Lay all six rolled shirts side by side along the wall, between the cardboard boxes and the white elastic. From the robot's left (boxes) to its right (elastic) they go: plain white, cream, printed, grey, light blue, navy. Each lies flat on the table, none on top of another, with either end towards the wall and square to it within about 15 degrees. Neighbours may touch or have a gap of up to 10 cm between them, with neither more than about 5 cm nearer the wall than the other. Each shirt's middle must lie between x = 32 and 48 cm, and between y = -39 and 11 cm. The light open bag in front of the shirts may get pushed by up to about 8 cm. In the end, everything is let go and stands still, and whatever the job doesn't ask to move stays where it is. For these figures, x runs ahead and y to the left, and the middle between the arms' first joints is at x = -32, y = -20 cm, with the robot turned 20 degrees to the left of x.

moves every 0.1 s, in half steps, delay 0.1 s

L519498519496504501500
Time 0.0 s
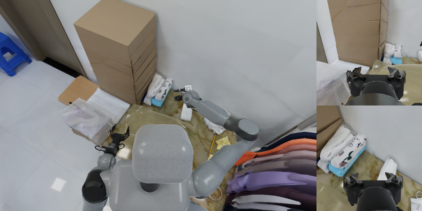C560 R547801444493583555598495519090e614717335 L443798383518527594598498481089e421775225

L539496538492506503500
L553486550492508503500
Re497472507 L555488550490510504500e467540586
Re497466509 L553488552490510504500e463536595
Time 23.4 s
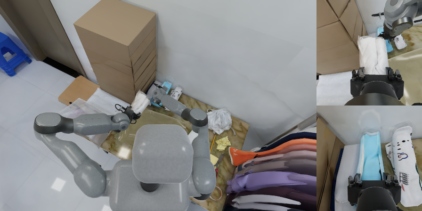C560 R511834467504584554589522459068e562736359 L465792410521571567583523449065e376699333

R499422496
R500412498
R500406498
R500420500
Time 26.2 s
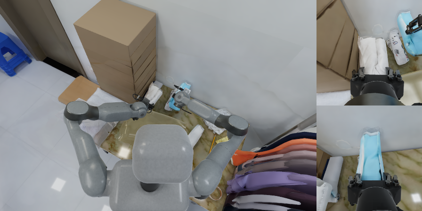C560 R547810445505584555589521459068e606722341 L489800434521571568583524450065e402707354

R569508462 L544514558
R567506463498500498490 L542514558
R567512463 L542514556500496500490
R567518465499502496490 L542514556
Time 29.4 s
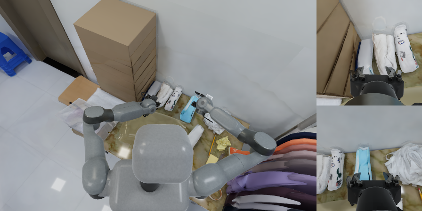C560 R580803422511588546588513455077e626715317 L495816446512574566587524457075e415727357

L452500481497498505500
L455506483496496503500
L465504485
L473506486496498503500e488476498
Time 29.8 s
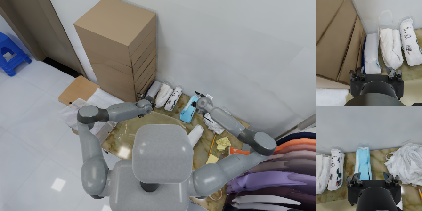C560 R580803422511588545588513455077e626715317 L486815443509575565588525459075e409723356

L478504489e494472503
L483500495
L484504490
L482506491498498500500
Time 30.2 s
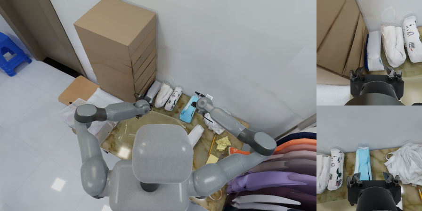C560 R580803422511588545588513455077e626715317 L482815441508576565588525460075e407719356

L485504492e498480502
L485502492498498502500e501474504
L489502496
L497504496
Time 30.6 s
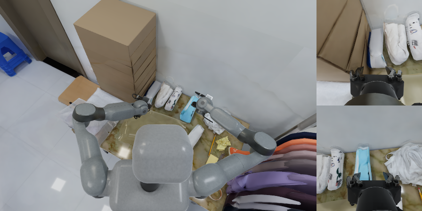C560 R580803422511588545588513455077e626715317 L479816440507576564588525461075e406717356

L499504496
L499504496
L499504496
L499504496
L499504496
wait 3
L498522514
L498546527
L497562529
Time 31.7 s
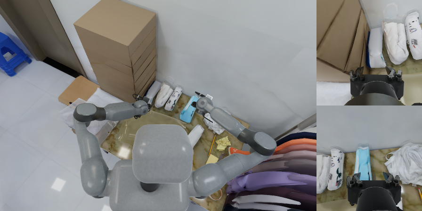C560 R580803422511588545588513455077e626715317 L479818441507577564588525460075e408718356

L496566523
L499564518
L499564516
L502542524
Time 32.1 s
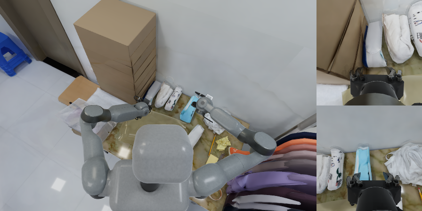C560 R580803422511588545588513455077e626715317 L480831445507577564588525460075e414725358

L507520531
L511502533501498494500
L513498528500498490500
L518500525500498478500
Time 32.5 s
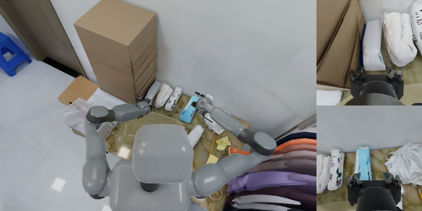C560 R580803422511588545588513455077e626715317 L482835450508577563589523460075e418728358

L526498524499498468500
L517500517499496472500e479530485
L511498516500496478500e484530486
L509500507500498488460
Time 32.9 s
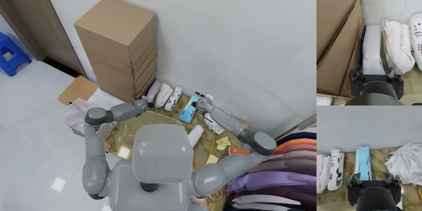C560 R580803422511588545588513455077e626715317 L487836453522575563592506461075e416732357

L499498506500498498460
L499498504500500500460
L499498504502500500460
L499498504502500500460
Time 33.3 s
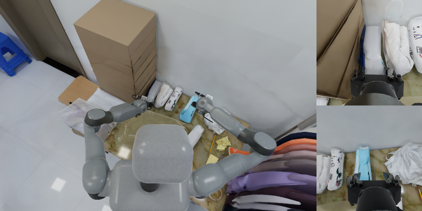C560 R580803422511588545588513455077e626715317 L488836454524574563592503461056e416733356

L499498504500500500460
L502476500
L505458495
L511434494
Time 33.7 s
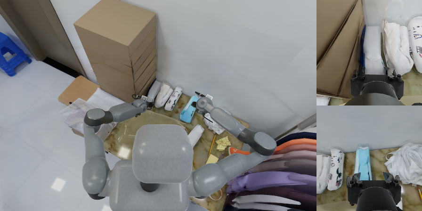C560 R580803422511588545588513455077e626715317 L487834453523575562592504462056e415732356

L513422496
L512412498e471472495
L512408498e471472495
L512422498
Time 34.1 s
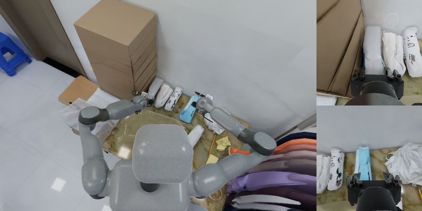C560 R580803422511588545588513455077e626715317 L488820452523575562592504462056e410726356

L512440500
L506470499
L502486502
L500494502
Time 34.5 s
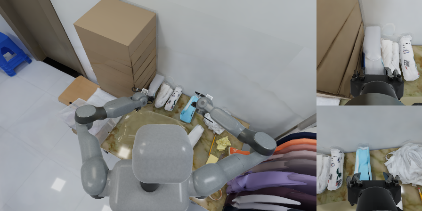C560 R580803422511588545588513455077e626715317 L490811451524574563592503461056e408723356

L500496502
L500496502
L500496502
L500496502
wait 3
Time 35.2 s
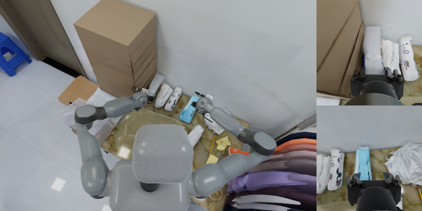C560 R580803422511588545588513455077e626715317 L490811452524574563592503461056e408723356

hold
L524500488
L547500476500504500490
L569502464500508498490
L567506463500508498490
L565506465500508500490
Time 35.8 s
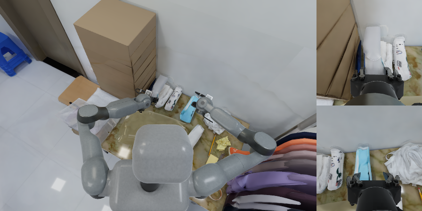C560 R580803422511588545588513455077e626715317 L498810448525574563591503459056e411723357

L569506464500508500490
L565504465498506500490
L563504465498506500490
L565504465500506500490
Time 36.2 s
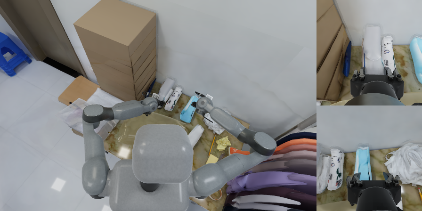C560 R580803422511588545588513455077e626715317 L511810441528574561589503455056e417725359

L563504465500506500490
L563506463498508500490
L562506468500506500490
L562506468500506500490
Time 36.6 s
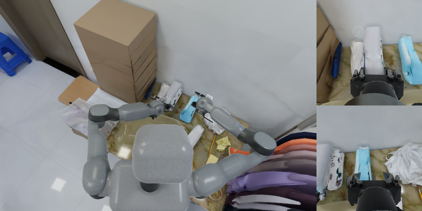C560 R580803422511588545588513455077e626715317 L523811435531574560587503452056e424726360

L561506466498506500490
L558512468498506500490
L558518470500508500490e536530496
L543542479e531544491
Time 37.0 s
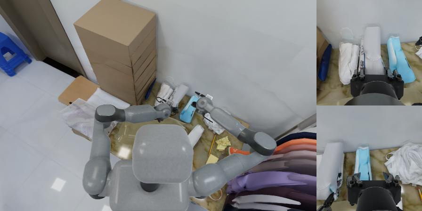C560 R580803422511588545588513455077e626715317 L536812429533574559585503448055e431729361

L528560483
L511570492
L502574498
L496568501
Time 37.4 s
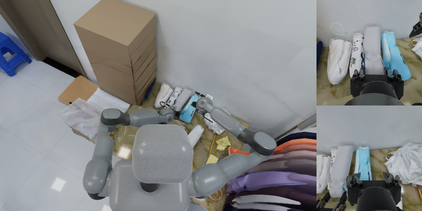C560 R580803422511588545588513455077e626715317 L541822426535573558584503446055e437737359

L496562499e509544482
L498550498e507544481
L499548496
L502528498498500500514
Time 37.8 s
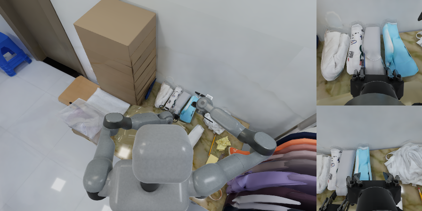C560 R580803422511588545588513455077e626715317 L540833427534574558584503447055e439744356

L502510498500500500512
L502504498500500500510
L501504496
L499504496
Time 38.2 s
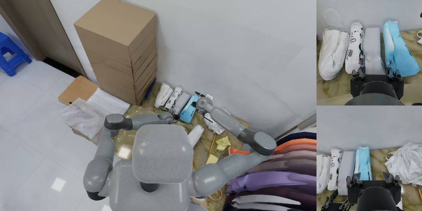C560 R580803422511588545588513455077e626715317 L540835427534573559585503447065e439745356

L499504496
L499504496
L494478487
L488450478
L489426471
L488418465e452486502
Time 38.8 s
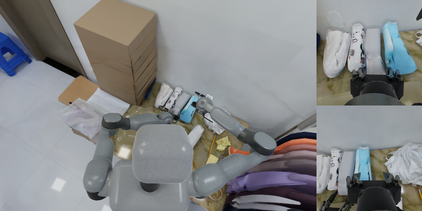C560 R580803422511588545588513455077e626715317 L538829424533574558585503447065e435743356

L475430470500500500500e449488498
L462442480500498500500
L447468500501494504496
L442488516499490506500
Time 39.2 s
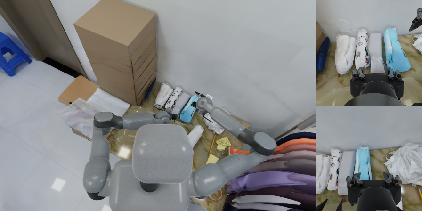C560 R580803422511588545588513455077e626715317 L531817420532574559586504449065e426740356

L439502522499488508494
L437502526499488508500
L437502524499490508495
L435502527501490506500
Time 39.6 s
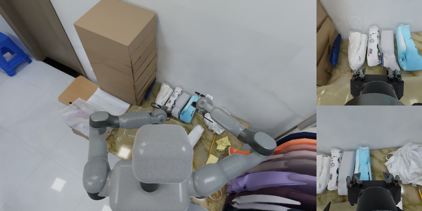C560 R580803422511588545588513455077e626715317 L519817423523576561589509455060e421738356

L435504527501488506494e478478502
L435504525499488508500e482476503
L435502527500490510494
L432506529499488508500
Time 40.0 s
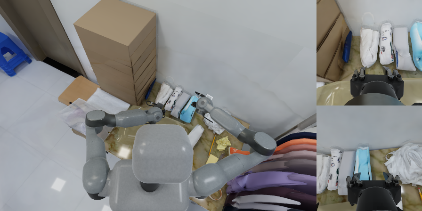C560 R580803422511588545588513455077e626715317 L507817428514577562592513462054e417735356

L431508527499488508495
L431506527499488508500
L431506527499488508495
L435506525501488508500e486478502
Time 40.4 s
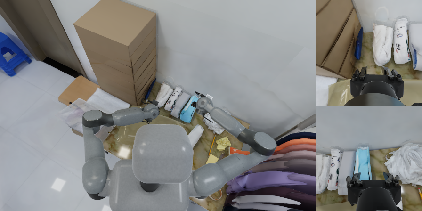C560 R580803422511588545588513455077e626715317 L494818433505578562593518469048e414734355

L456504517501492506500e493476505
L464502516501494504500
L462502516499494504500
L460504515499494504500
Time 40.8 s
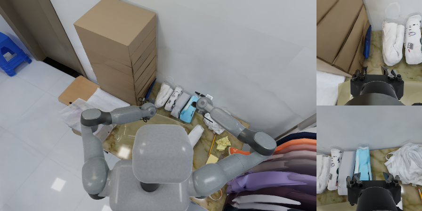C560 R580803422511588545588513455077e626715317 L486819436499578563594522474046e412731355

L468502513501494504500
L475504508501496504494e499480504
L479504507500496502494e501476506
L481500509
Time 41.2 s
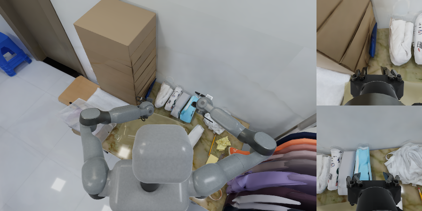C560 R580803422511588545588513455077e626715317 L480820438495578562595524477044e411729355

L485500507500498502500
L483502507
L481502507498496502500
L485500505
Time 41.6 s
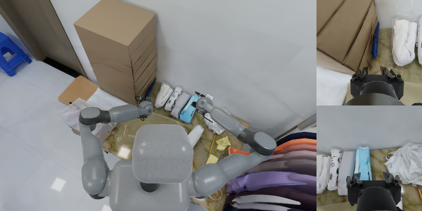C560 R580803422511588545588513455077e626715317 L477820439494578562595524479041e411727356

L492498503e503484506
Le503484506
hold
hold
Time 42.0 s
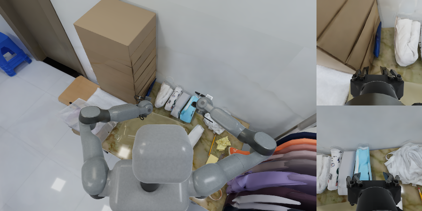C560 R580803422511588545588513455077e626715317 L476820440492578562595525480041e412726357

hold
L504514522499496496500
L509528543496492490500
L509536553494490489500
L505534558494488489500
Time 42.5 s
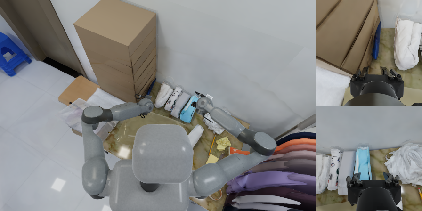C560 R580803422511588545588513455077e626715317 L478823445495579561596520482041e415728357

L505536554496490490500
L502538550497490492500
L500540538497494496500
L501540532
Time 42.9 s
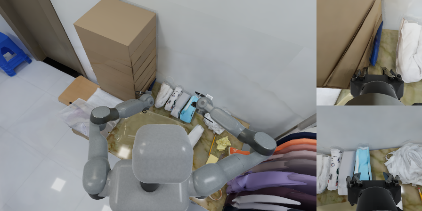C560 R580803422511588545588513455077e626715317 L481831454497582558598513487041e425732359

L500542526
L500544524
L506528511504506501500
L512510500510516500500
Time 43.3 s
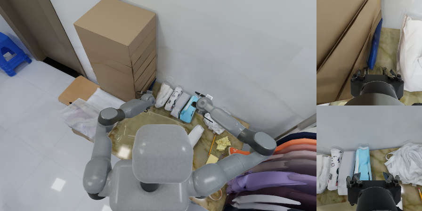C560 R580803422511588545588513455077e626715317 L483838459498581558598513486041e432736359

L517504491510518498500
L518502489508518499500
L514496500509514503500
L504490510511512506500
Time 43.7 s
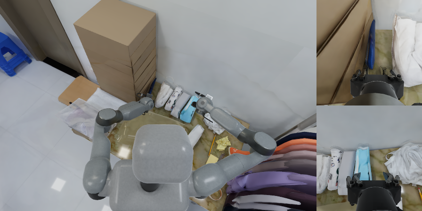C560 R580803422511588545588513455077e626715317 L485839459505577563596514476041e429737358

L501484520515512508500
L500484522517512507500e491508495
L497488519513510506500e491512493
L500494510509506503500
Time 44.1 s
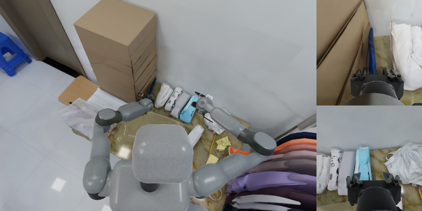C560 R580803422511588545588513455077e626715317 L486836463506570571593522470041e428737358

L503496504504504501460
L500500500502502502460
L498502498500500502472
L498500500500500500488
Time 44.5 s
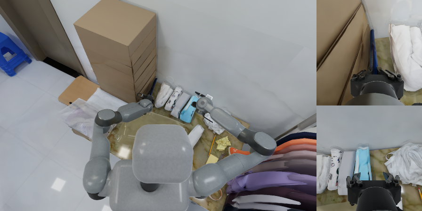C560 R580803422511588545588513455077e626715317 L486835464507568573592523469013e428737358

L498500500500500500488
L498500500500500500488
R478482514500504500500 L500480490
R457466525500508502500 L503460479
R428444544501510504500 L511444480503504504490
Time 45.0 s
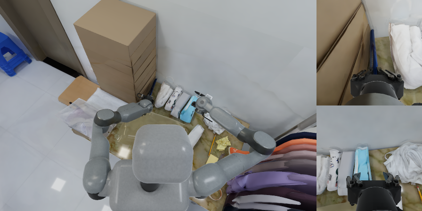C560 R578802422512589544587512452077e625714319 L485834463507569573592524469013e426736358

R421436549501512504500 L515438481505508507490
R412430555503510504500 L515434481506516513490e467474499
R413430553503510504500 L511428482509522519490e468468501
R415432550501512504500 L514424484511520520490
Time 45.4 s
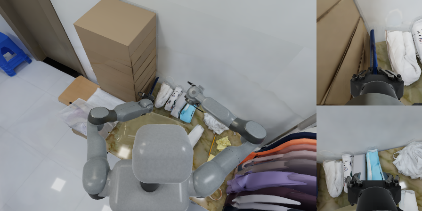C560 R567792429514589543582514445077e618713331 L486824459506567574588531464013e420731358

R415432550501512504500 L518424485511522520490
R430446542503508504500 L514442486507518517490
R444458531502504502500 L505456491506512513490
R472480515 L503476495505508507490
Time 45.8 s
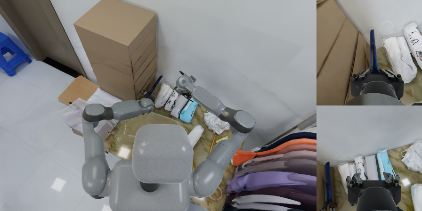C560 R552779438516589542577516438077e605709344 L488809457508563578577546455013e416722359

R487490508 L504492497
hold
hold
hold
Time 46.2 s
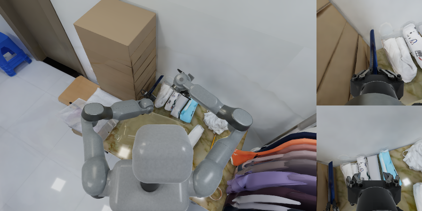C560 R549777440516589542577516438077e603709346 L488807456508562578575548454013e416721359

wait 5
L504494497507502507490
L508488497514506514490
L515484492519512519490
L515482492522514523490
L515480490524512524490e524484510
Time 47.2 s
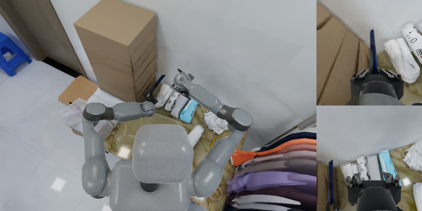C560 R549777440516589542577516438077e603709346 L490803456506553585566561457013e418720360

L515482490524512524490e528484510
L517480491524514524490
L513482492524514524490
L513482490524512524490
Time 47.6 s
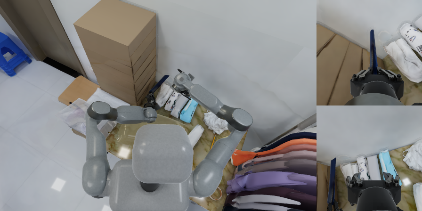C560 R549777440516589542576516438077e603709346 L493798455507538592550579464013e422718361

L513482490524512524490
L515482492524512524490
L513484490522512525490
R476498512500508502500 L511484490522512525490
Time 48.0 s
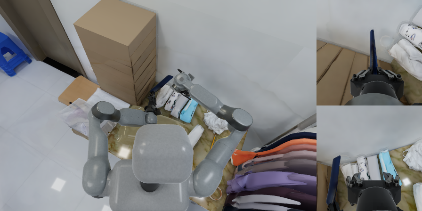C560 R549777440516589542576516438077e602708346 L496793453510522597533591476013e427718362

R451494524500516502500e447486537 L509484492524512524490
R432492531500518502500e427486548 L513482492526514524490
R430492534502518502500 L511482494525512526490
R431494536502518502500 L509484494525512526490
